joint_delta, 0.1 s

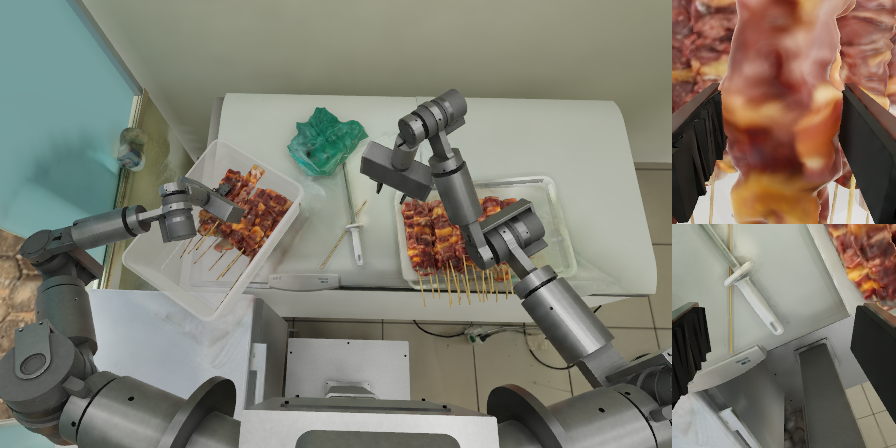R joints 165 -100 -105 -52 8 130 61, 491 -83 327, 0 0 -100, -44 -90 0, 57. L joints 28 41 -15 -110 -57 83 -45, 512 358 171, 25 -17 -95, -50 -86 2, 42. Camera 72 42 1310, 32 1 -95, 2 -100 0

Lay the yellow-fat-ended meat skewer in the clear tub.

R500500500500500500500499 L598496521538597407505494
